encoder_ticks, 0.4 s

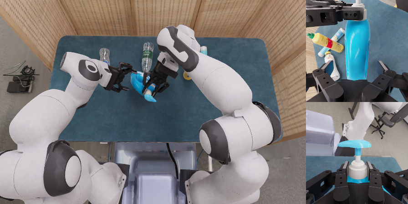R joints 11 19 9 -105 38 84 146, 394 72 269, -71 43 -56, 19 88 43, 33. L joints -39 -13 46 -143 -49 124 125, 459 163 246, 11 -73 -67, -72 41 -56, 85. Camera 57 32 1156, 31 2 -95, 9 -100 1
2177,2263,2150,853,2485,3002,3705,33,1602,1900,2569,417,1485,3463,3470,85

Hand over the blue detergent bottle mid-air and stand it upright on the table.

2177,2263,2150,853,2485,3002,3705,0,1592,1919,2561,411,1467,3493,3481,81
